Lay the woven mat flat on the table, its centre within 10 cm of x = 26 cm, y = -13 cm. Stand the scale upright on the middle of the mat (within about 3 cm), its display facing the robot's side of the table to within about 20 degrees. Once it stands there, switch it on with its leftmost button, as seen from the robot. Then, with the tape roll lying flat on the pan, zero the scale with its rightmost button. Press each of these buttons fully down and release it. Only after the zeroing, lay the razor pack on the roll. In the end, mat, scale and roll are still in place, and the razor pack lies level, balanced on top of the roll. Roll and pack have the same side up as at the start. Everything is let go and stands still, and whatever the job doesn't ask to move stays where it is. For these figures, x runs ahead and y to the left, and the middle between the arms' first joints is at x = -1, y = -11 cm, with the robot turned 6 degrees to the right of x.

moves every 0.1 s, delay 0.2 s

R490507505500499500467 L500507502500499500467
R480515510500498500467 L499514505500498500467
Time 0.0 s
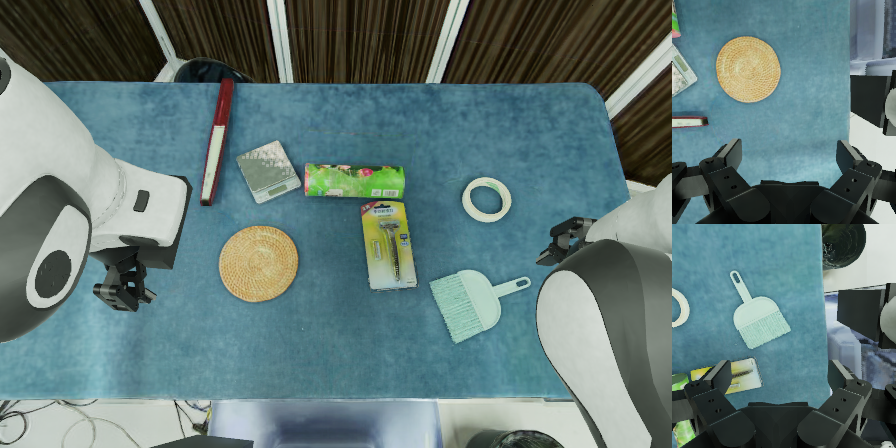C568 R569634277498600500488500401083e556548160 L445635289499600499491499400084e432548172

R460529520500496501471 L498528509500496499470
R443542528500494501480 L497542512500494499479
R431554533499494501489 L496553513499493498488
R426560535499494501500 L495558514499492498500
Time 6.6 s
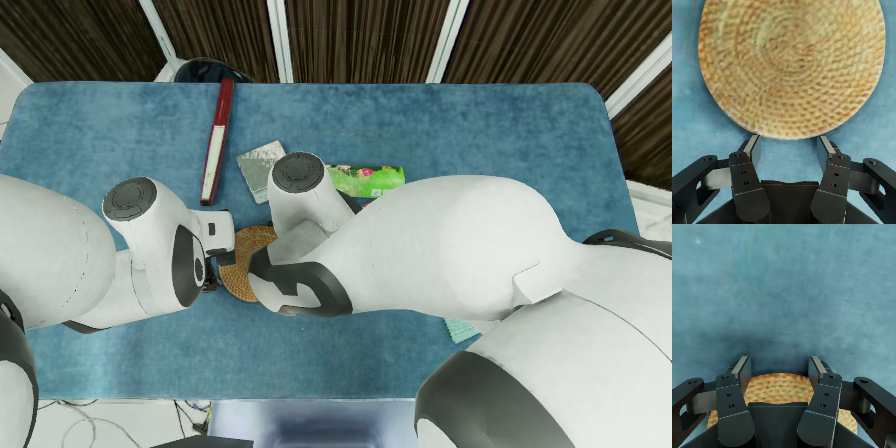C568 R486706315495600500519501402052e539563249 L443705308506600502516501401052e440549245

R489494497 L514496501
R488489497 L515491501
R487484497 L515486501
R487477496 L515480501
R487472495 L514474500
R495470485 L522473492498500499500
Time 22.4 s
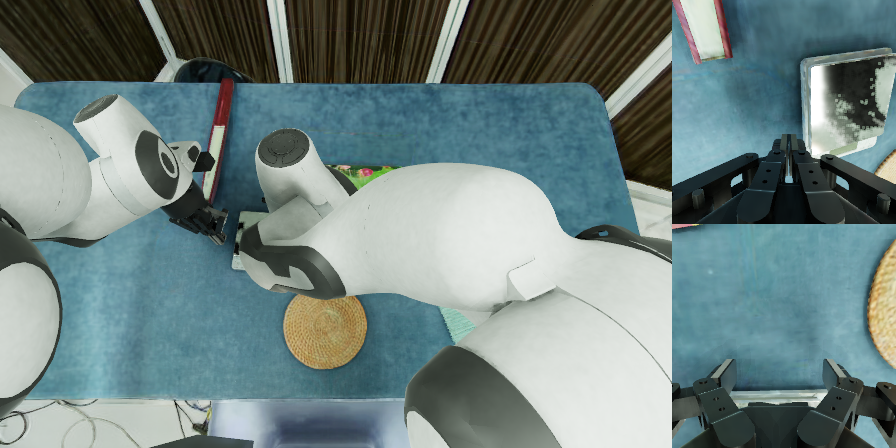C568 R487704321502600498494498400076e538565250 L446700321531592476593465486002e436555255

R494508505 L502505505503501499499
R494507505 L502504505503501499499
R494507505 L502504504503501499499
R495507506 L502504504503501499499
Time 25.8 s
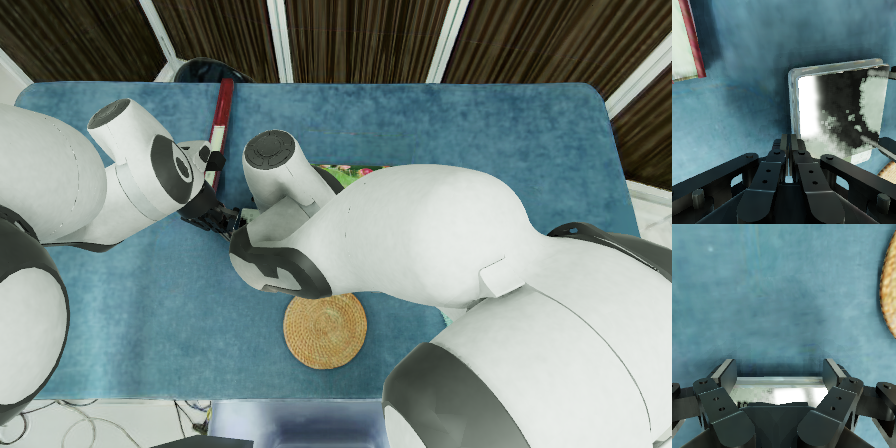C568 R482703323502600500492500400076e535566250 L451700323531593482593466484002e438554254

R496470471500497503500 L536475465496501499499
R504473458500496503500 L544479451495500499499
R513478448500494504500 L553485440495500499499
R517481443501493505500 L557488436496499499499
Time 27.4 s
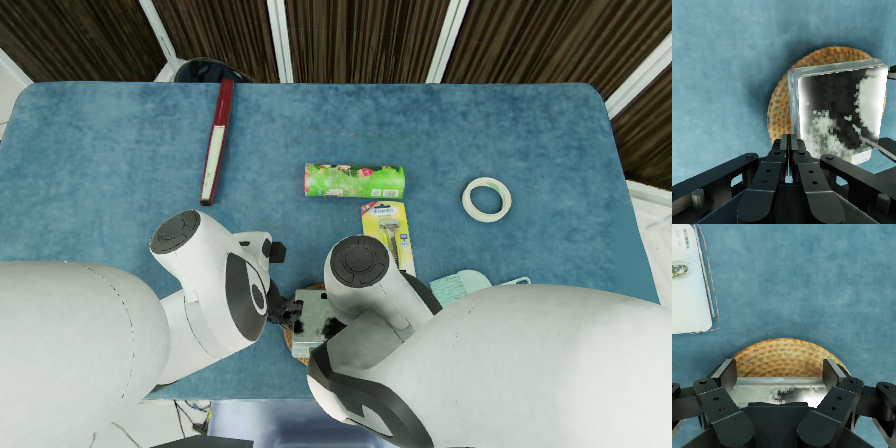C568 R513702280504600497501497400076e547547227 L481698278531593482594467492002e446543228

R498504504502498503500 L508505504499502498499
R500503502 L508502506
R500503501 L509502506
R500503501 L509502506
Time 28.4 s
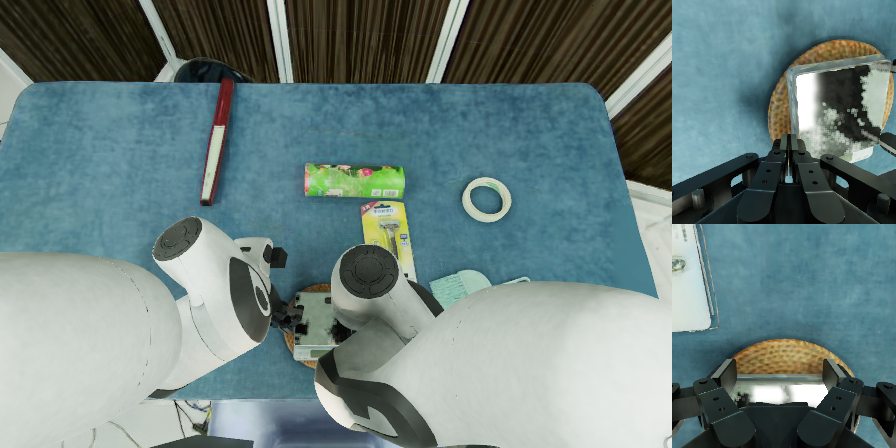C568 R513703282501600500502500400076e547547228 L482700278532593482594466490002e447544231

R498502497 L506499501
R497502496 L505499500
R497502496 L505498500
R497502496 L505498499
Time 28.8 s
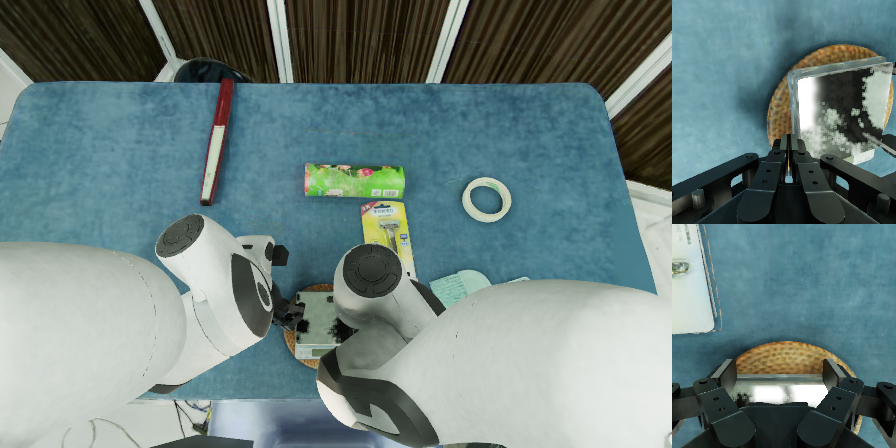C568 R513703282501600501502501400076e548548228 L482701278532593482593466490002e447544233

R497502496 L505498500
R497502496 L505498499
R497502496 L505498499
R497502496 L505498499
R497502496 L505498499
R497502496 L505498500
R501502496 L500497499
R506502496499501500500 L496496500
R512499496 L489493500
R519496496 L483490500
R522486500 L483482498500505501499
R525476503 L484473496501510502499
R539473521 L488472493504522505499
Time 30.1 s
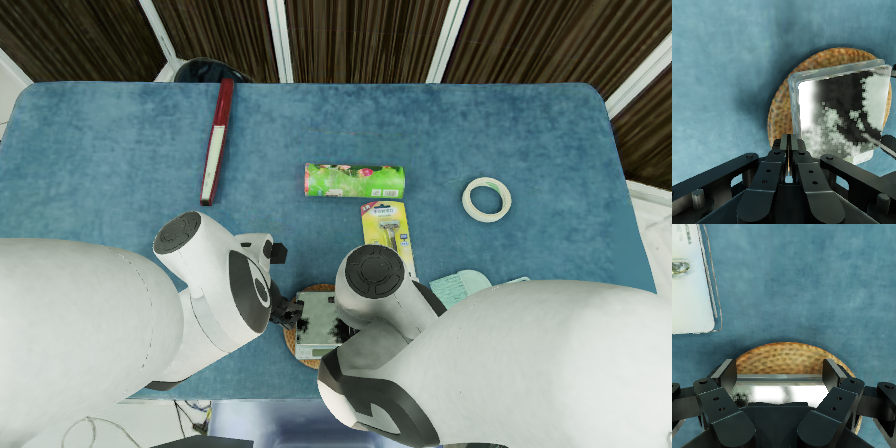C568 R514703282499600501503501400076e549547228 L481700279533593481593465489002e447544232

R550471538 L490474491507531507499
R561475553 L490481489510538508499
R567480563 L492486487511541508499
R568485568498502499500 L492490485512544507499
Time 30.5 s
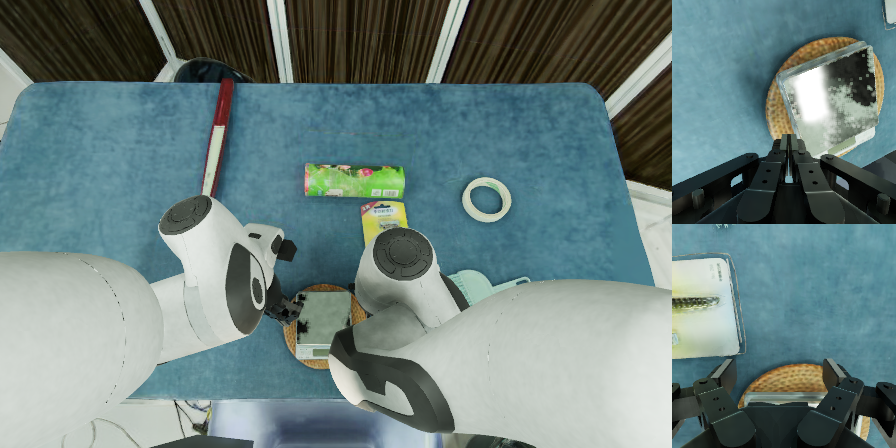C568 R525699291499600502503502400076e552546227 L481695280523595478587470462002e445542227

R566490569497502499500 L491493485513545507499
R564494569496502499500 L489494486515545505499
R562496570496501500500 L488494488516545504499
R562496571496501500500 L487494488516545502499
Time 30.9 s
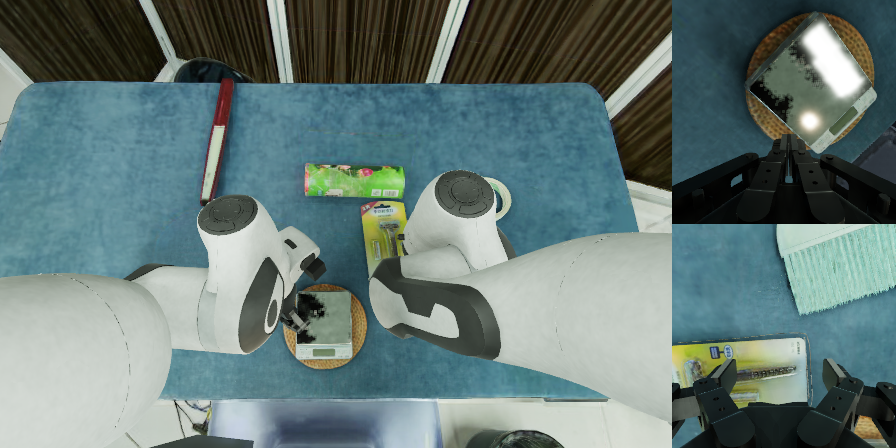C568 R545695311500600504502504400076e558548232 L483693279509598481562479425002e446542223

R562495571496501500500 L487493488517545500499
R562495572496502500500 L487493489516542499499
R562494572496502501500 L487493489515538498499
R560494571496502501500 L485493490511526500499
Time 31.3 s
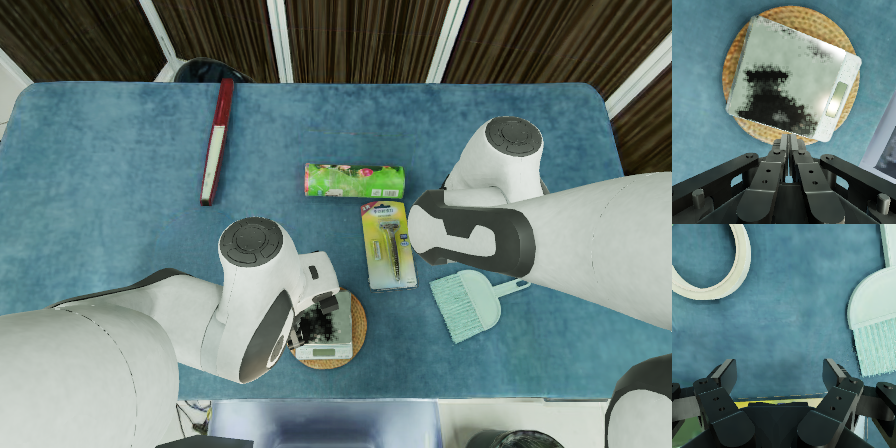C568 R565694333501600503503503400076e565556244 L485693278505600493518492402002e445541219

R559494570496501501500 L485494492507515500499
R547499557496501501500 L484494494505507501499
R535504544497501501500 L485495496504503501499
R519503527497501501500 L485495496504501501499
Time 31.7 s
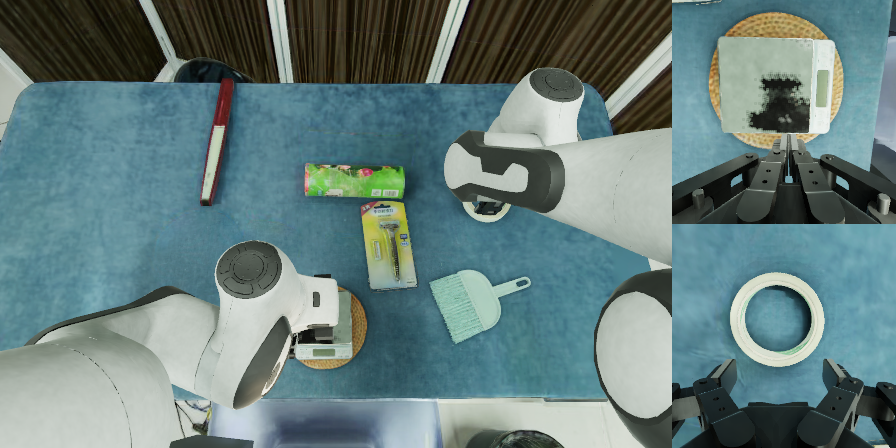C568 R581695351501600503503503400076e570564253 L485692277505600497501497400002e445541217

R509499514497501501500 L485496496503501501499
R504493506497502501500 L486496495503500501499
R504487503497502501500 L490496497
R503485501497502501500 L495496498
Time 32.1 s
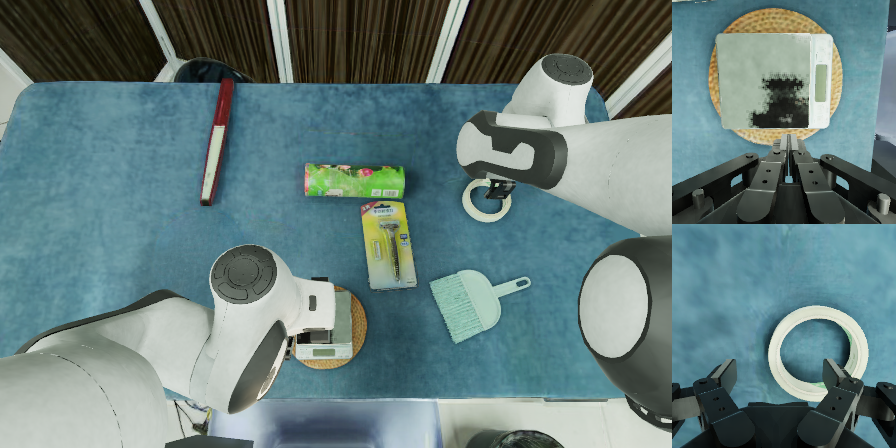C568 R584699356501600503503503400076e572569257 L482692276505600499500499400002e444540215

R503485501497502501500 L499498500
R503487499497501501500
R503491497 L502501501
R502494495 L502502501
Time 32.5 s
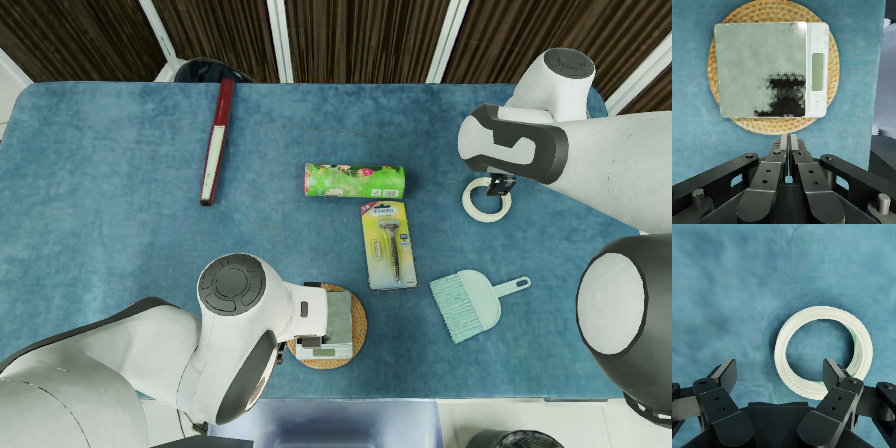C568 R584697358500600502502502400076e572570258 L481691276505600501500501400002e442540212

R501497495 L502502501
R500499495 L502502501
R499500497 L502502500
R499501497 L502502501
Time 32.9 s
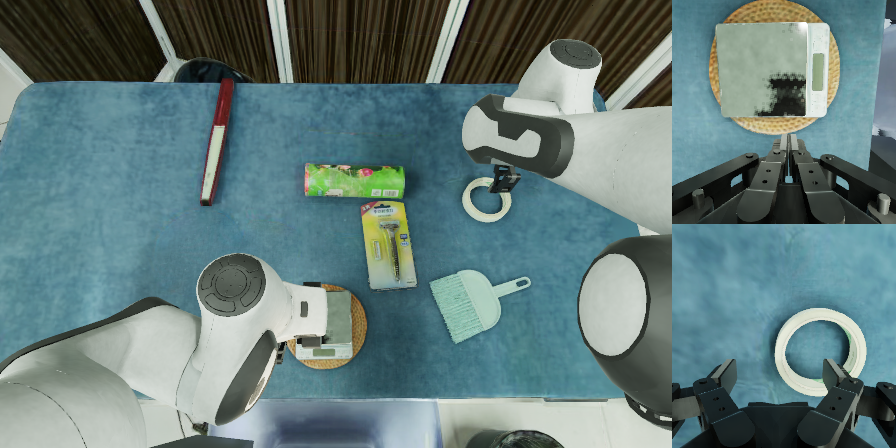C568 R585695357500600500501500400076e572569257 L481690276505600501500501400002e442540212

R499501497 L502502501
R499501497 L502502501
R499500497 L502502501
R500500498 L502501501
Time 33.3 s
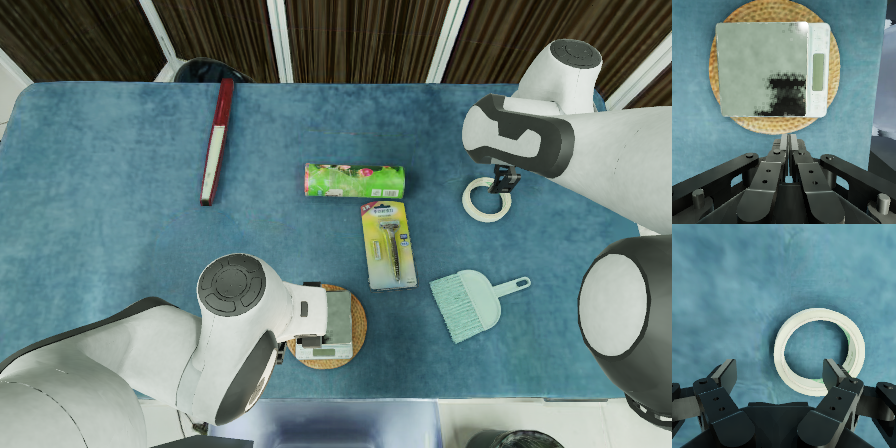C568 R584695357500600500502500400076e572569257 L481691276504600501501501400002e442540212

L502501501
hold
hold
hold
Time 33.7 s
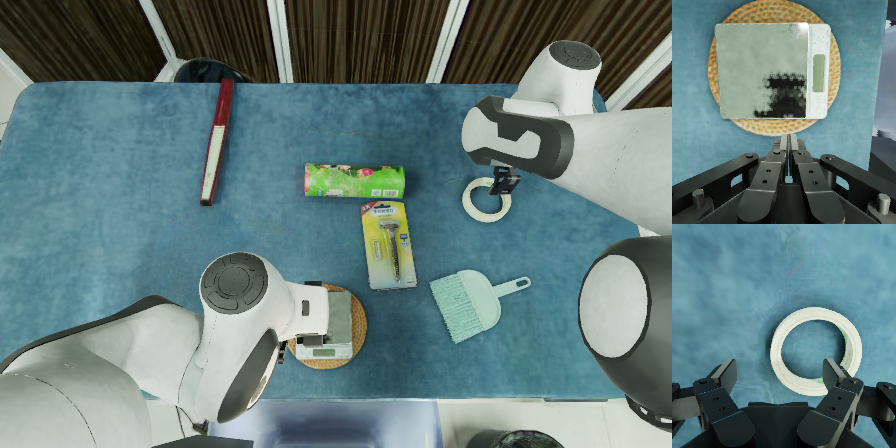C568 R584695356500600499502499400076e572569257 L481691276504600500501500400002e443540213

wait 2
R500501502
R500501502
R500509504501500500468 L505500490499500502499
R501517506501500500468 L510500480499500504499
R501522506500500500471 L513506472498500505499
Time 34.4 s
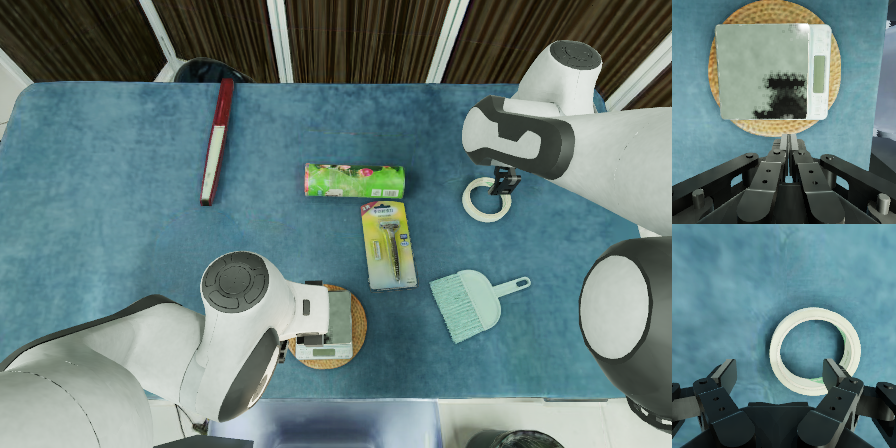C568 R584695356500600500502500400068e572569257 L482691275504600500501500400002e444540213

R501526506500500500480 L514512466497500506499
R501524506500500500490 L507517473497499505499
R501521507 L501520482497499504499
R501514508 L497519492
